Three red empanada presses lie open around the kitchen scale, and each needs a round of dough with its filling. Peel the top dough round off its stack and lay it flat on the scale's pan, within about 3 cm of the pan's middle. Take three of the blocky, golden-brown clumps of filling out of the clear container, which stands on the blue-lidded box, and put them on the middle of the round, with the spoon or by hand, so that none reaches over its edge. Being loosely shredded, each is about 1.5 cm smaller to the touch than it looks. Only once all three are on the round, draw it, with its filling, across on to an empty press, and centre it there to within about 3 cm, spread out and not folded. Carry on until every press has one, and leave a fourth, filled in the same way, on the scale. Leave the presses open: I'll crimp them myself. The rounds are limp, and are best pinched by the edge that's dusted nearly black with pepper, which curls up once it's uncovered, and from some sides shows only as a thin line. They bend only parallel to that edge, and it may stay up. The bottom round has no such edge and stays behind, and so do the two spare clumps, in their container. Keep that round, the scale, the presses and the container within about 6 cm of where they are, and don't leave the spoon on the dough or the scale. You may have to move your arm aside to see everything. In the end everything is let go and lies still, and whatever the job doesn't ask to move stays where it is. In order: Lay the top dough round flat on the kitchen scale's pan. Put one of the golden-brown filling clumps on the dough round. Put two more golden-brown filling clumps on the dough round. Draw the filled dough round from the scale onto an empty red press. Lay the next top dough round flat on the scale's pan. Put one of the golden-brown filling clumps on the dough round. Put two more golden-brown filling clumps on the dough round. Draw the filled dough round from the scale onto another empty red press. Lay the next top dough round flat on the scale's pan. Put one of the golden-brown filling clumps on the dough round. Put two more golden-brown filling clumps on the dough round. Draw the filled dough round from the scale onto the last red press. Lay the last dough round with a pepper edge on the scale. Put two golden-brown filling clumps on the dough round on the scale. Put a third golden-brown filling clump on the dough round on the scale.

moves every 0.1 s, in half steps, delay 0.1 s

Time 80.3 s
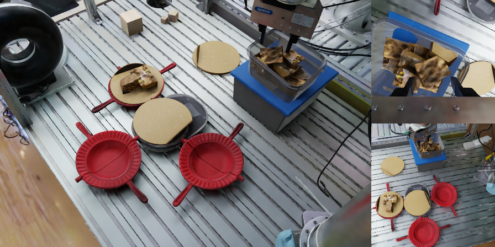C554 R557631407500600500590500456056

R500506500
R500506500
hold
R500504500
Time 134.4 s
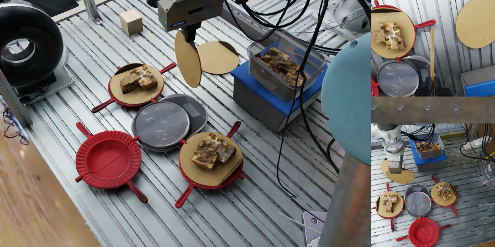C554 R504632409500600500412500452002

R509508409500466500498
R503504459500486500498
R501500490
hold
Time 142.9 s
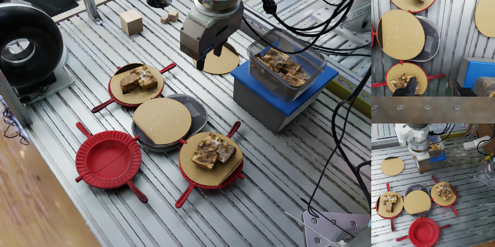C554 R518627390500600500432500427052

R721498600
R701498574
R642498542
R566500517
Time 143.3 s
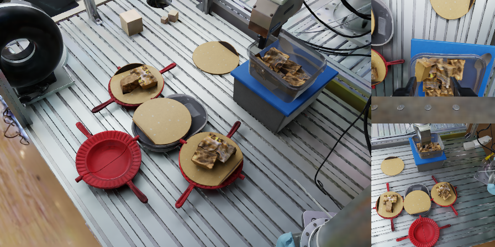C554 R555627407500600500432500427052

R516500502
hold
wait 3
R500512500500510500505
R500524500500520500505
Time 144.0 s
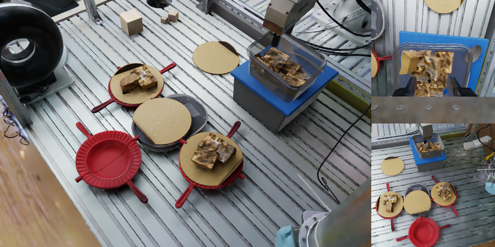C554 R560627408500600500432500427053

R500530500500518500500
R500526500500510500500
R500524500
R500522500
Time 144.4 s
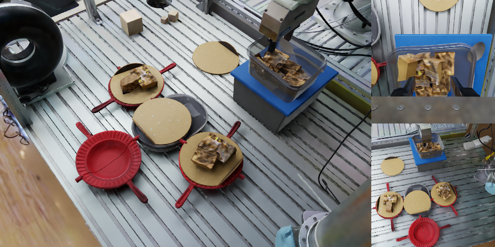C554 R560632408500600500425500434057

R500514500
R499512502
R499514502
R499516502
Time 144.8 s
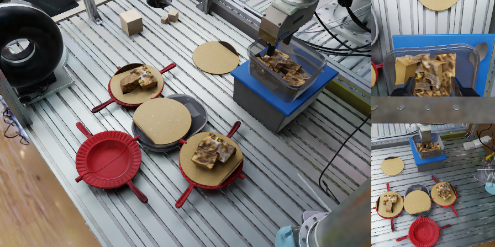C554 R560635408500600500425500434057

R500516500
R500514500
R500514500
R500512500
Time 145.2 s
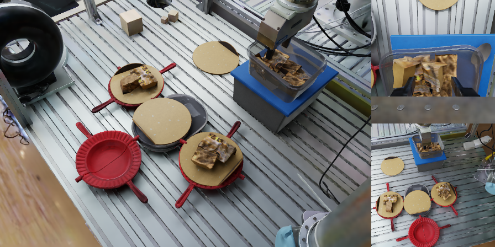C554 R560637408500600500425500434057

R500512500
R500510500
R499508502
R499508502
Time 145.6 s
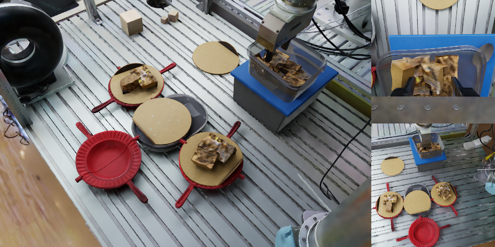C554 R560639408500600500425500434057

R499510502
R500508500
R500508500
R500506500
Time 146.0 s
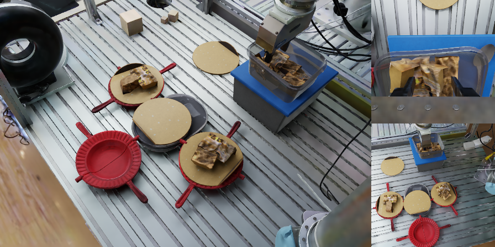C554 R560640408500600500425500434057

R499506502
R500506500
R500508500
R500508500
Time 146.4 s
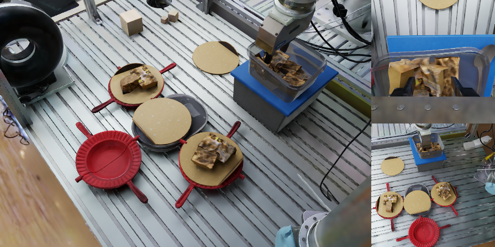C554 R560641408500600500425500434057

R499506502
R499506502
R500506500
R500504500
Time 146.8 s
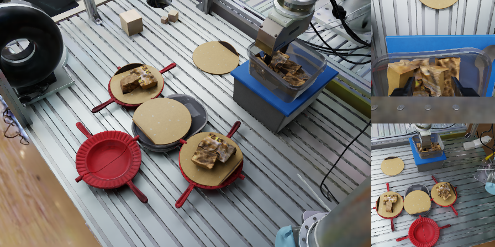C554 R560642408500600500425500434057

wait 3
R499504502
R499506502
R500506500
R501506498500502500500
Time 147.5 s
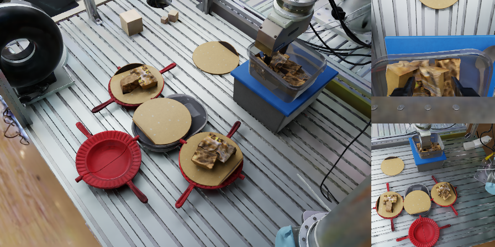C554 R560643408500600500425500434057

R501506498
R500506500
R500500500
hold
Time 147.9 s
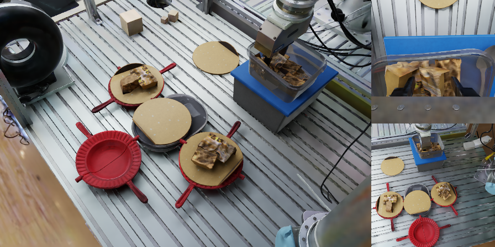C554 R560643408500600500424500435057

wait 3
R500498500
R500496500
R500496500500500500460
R500498500500500500460
R500500500500500500460
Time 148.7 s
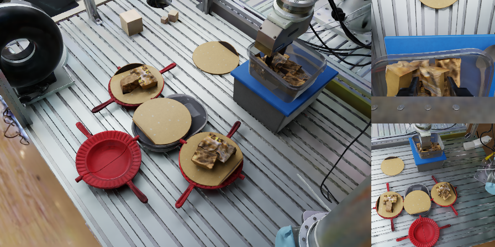C554 R560643408500600500424500435039

R500500500500500500466
R500500500500500500468
R500500500500500500469
R500500500500500500469
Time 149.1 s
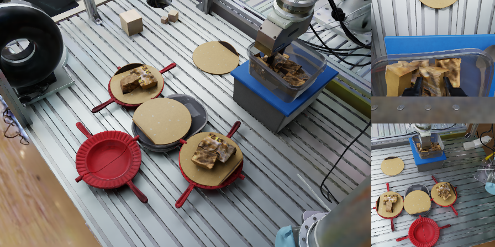C554 R560643408500600500424500435031

R500462500
R500426500
R487394496
R472392490
R443402482
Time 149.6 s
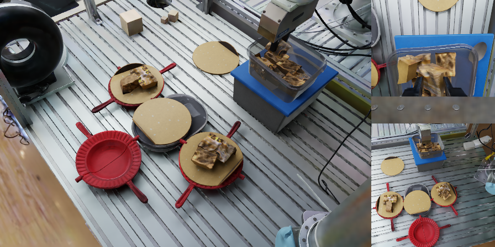C554 R558630408500600500424500435031

R424414476
R410424472500502500490
R412422473
R445452482
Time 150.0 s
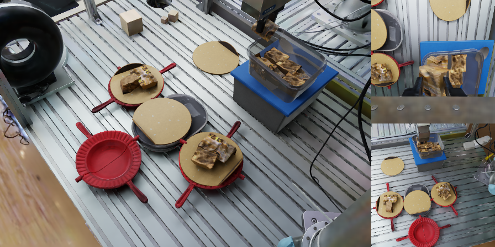C554 R545613403500600500424500435031

R479482492
R502502499
hold
hold
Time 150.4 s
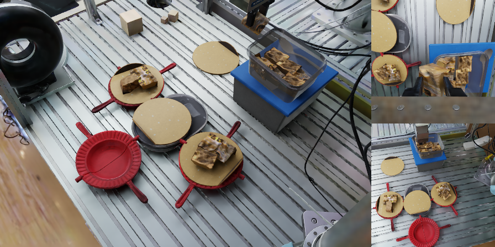C554 R540609402500600500424500435030

hold
R474520503
R406572502
R316642487
R254696451
R332636454
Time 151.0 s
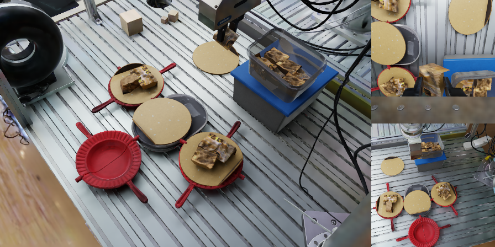C554 R518625401500600501424500435030

R342636428
R352632414
R351636402
R435562450
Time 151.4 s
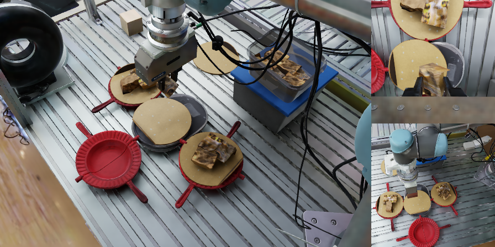C554 R487652387500600500424500435030

R485518485
hold
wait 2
R500514500
R500526500
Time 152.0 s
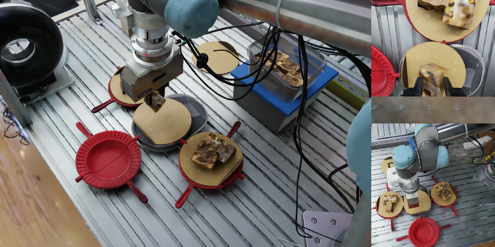C554 R482657383500600500424500435030

R500524500
R500524500
R500526500
R500524500
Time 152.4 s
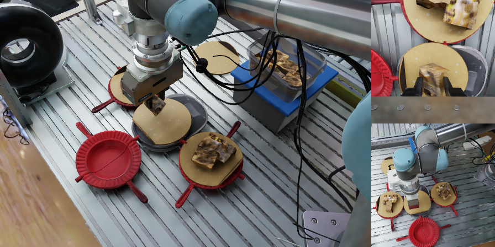C554 R482661383500600500424500435030

R500522500
R500522500
R501522498
R500516500
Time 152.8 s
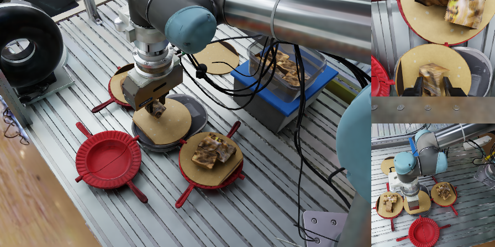C554 R482665383500600500424500435030

R500508500500502500515
R500504500500502500515
R500502500500500500512
hold
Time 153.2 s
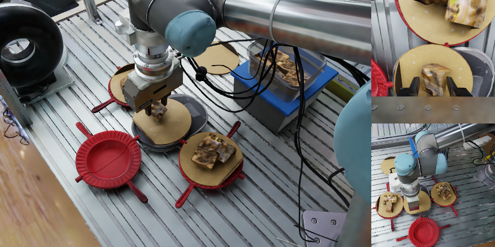C554 R482666383500600500423500436043

hold
hold
hold
R504466499
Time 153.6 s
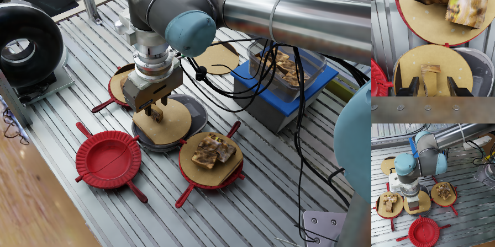C554 R482666383500600500424500435044

R508430500
R534404505500500500535
R556404508500498500535
R578412510500498500521
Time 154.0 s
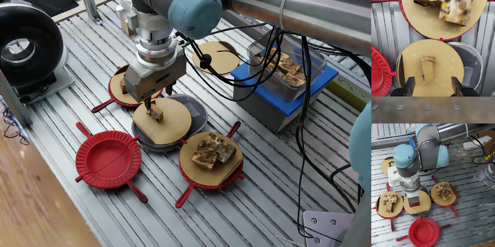C554 R486655383501600500424500435066

R584416511
R590420513499498502500
R590420511
R588420511502496501500
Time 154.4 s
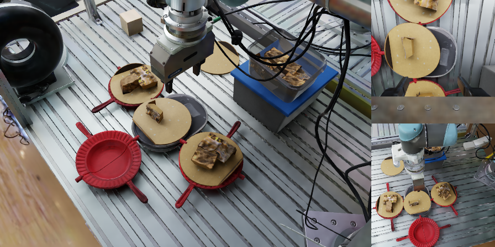C554 R502640385500600499424500434078

R588420511
R556448508
R524476505
hold
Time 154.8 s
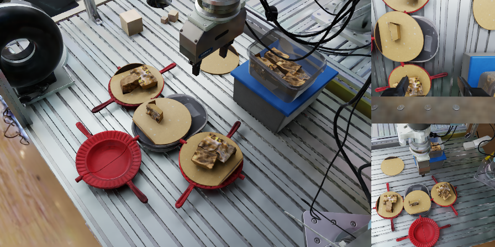C554 R515629387501600500425500434078

hold
R515496506
R560494521
R621492536
R671492540
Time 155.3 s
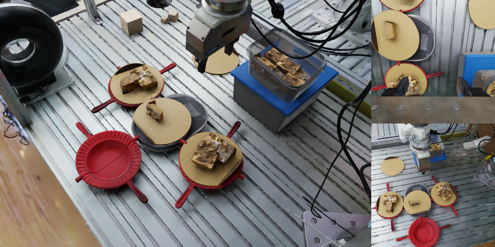C554 R521628389500600500426501433078

R696492533
R701494518
R684498502
R648500492
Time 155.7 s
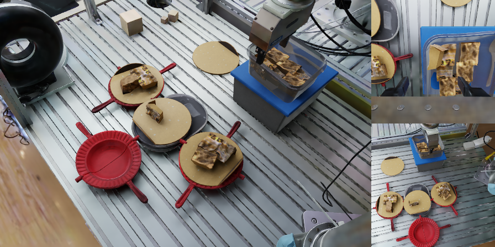C554 R556627395501600500425501433078

R594500489
R541500493
R509500496
hold
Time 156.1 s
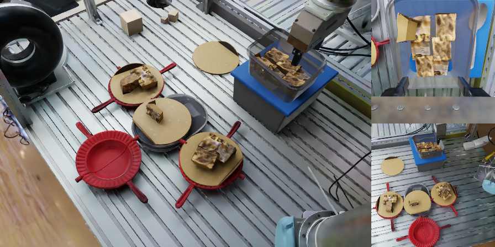C554 R572627394500600501425501433078

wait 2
R501512498
R501524498
R500522500
R502522501
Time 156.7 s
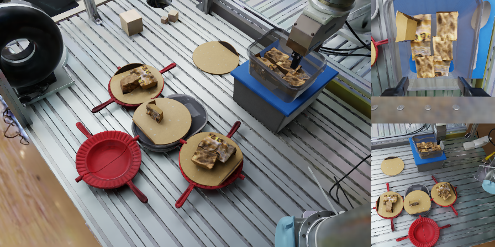C554 R572629393500600500425500433078

R502524501
R500532500
R499528502
R500526500
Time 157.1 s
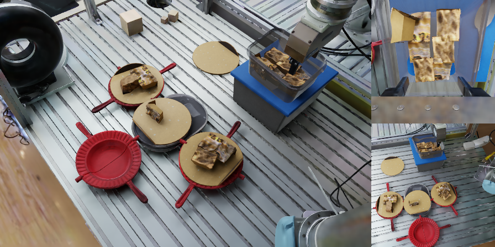C554 R572634393500600500425500433078

R500516500
R500514500
R499514502
R499518502
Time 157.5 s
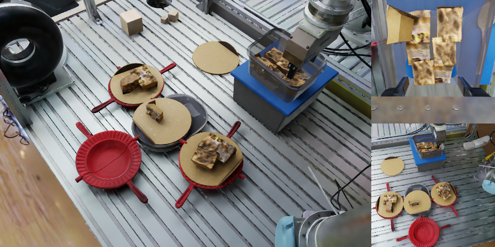C554 R572637393500600500425500433078

R499518502
R500516500
R500516500
R500514500
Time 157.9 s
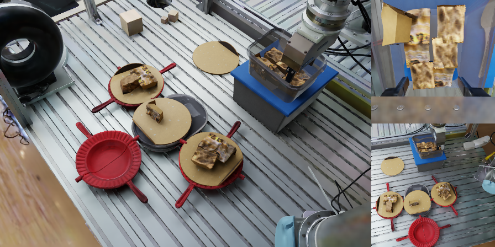C554 R572640393500600500425500433078

R499512502
R499510502
R499510502
R500510500
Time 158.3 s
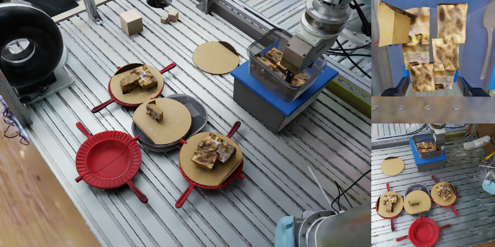C554 R572642393500600500425501433078

R500508500
R500508500
R499506502
R499508502
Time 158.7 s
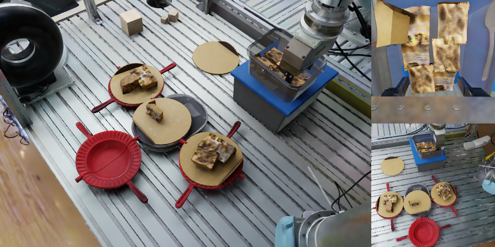C554 R572644393500600500425501433078

R499506502
R500506500
R500506500
R500506500
